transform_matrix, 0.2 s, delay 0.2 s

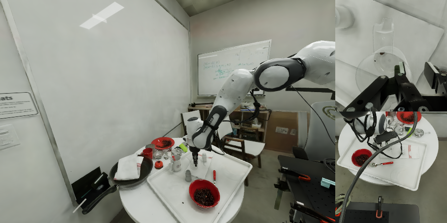R 638 -108 89, -1 -9 -100, -36 93 -8, 31. Camera 403 562 654, 53 -81 -24, -84 -53 -7
matrix: -0.935 -0.355 -0.006 0.638 -0.353 0.932 -0.086 -0.108 0.036 -0.078 -0.996 0.089; gripper: 0.031

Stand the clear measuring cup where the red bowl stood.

matrix: -0.935 -0.353 0.030 0.650 -0.354 0.932 -0.075 -0.109 -0.002 -0.081 -0.997 0.083; gripper: 0.027
